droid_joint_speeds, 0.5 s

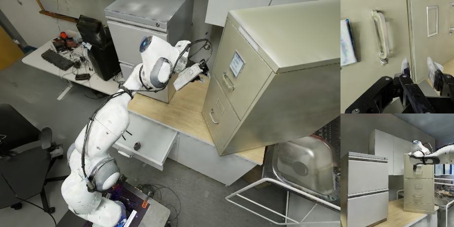R joints 10 11 -19 -69 -28 119 -40, 714 -196 547, 56 -53 -64, -34 56 -76, 27. Camera 102 -346 1116, 49 28 -82, 50 -87 0

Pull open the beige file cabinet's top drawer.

[-0.09, 0.04, -0.04, 0.10, 0.00, 0.04, -0.26, 0.66]
